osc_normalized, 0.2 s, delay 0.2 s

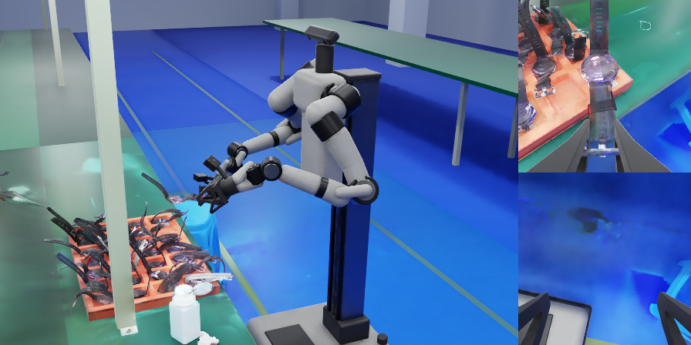R 367 -287 -85, 56 13 -82, 21 -98 -2, 89. L 486 89 116, 71 -54 -44, -59 -81 4, 19. Base. Camera 928 1781 834, -33 -88 -34, -94 35 0

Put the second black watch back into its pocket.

[0.000, 0.000, 0.000, 0.000, 0.000, 0.000, -0.99, -0.016, 0.093, -0.176, -0.011, 0.041, -0.017, 1.00, 0.000, 0.000, 0.000]
